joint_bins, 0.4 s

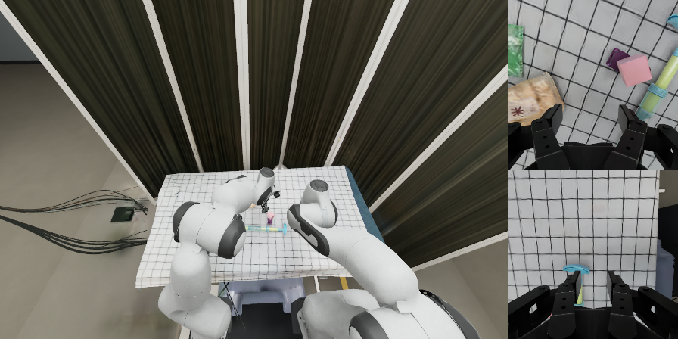R joints 5 -26 4 -156 3 130 52, 365 -192 221, 0 1 -100, -100 2 0, 31. L joints -21 19 -5 -122 7 140 -6, 519 8 110, 1 5 -100, -94 -34 -3, 63. Camera -53 49 1141, 64 0 -77, 1 -100 0

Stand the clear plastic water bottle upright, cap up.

128 128 128 128 128 128 128 93 144 135 128 135 141 131 191 206
